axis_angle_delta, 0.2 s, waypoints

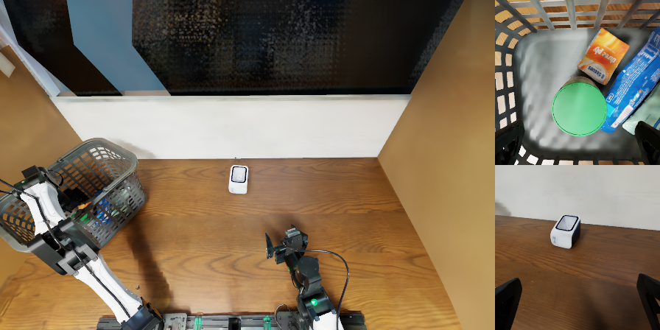R 257 -170 177, 94 30 -16, 30 -95 0, 97. L 356 623 165, 15 26 -95, 84 -54 -1, 93. Camera -49 -47 916, 64 -1 -77, -2 -100 0

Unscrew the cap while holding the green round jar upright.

right position: 0.0 0.0 -0.1; rotation: 0.18 -0.58 -0.80 0.4
left position: 0.0 0.1 -3.7; rotation: -0.77 0.39 -0.50 0.9; gripper: 9.2
